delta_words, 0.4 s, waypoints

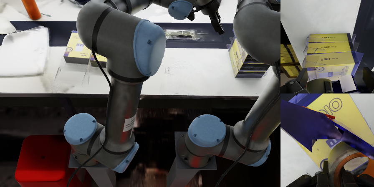R 526 775 783, -1 99 -14, 80 -8 -59, 17. L 355 739 806, 57 82 -1, 1 0 100, 87. Camera 997, 0 85 53, 100 0 0

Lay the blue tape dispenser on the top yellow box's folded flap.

R left 1 down 21 near 1 tipaway 0 close 17 L right 0 tipaway 0 open 1
